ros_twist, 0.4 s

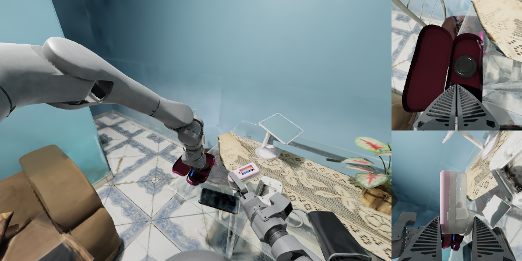R 335 -145 99, 95 22 -21, -10 -42 -90, 74. L 467 15 39, 40 -5 -92, -31 -95 -8, 0. Base. Camera -119 24 604, 87 -1 -50, -1 -100 1

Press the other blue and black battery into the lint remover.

right_twist: {linear: {x: 0.000, y: 0.000, z: 0.000}, angular: {x: 0.00, y: 0.00, z: 0.00}}
right_gripper: {position: 0.040}
left_twist: {linear: {x: 0.001, y: 0.016, z: -0.008}, angular: {x: 0.04, y: -0.04, z: -0.01}}
left_gripper: {position: 0.000}
cmd_vel: {linear: {x: 0.000, y: 0.000}, angular: {z: 0.000}}
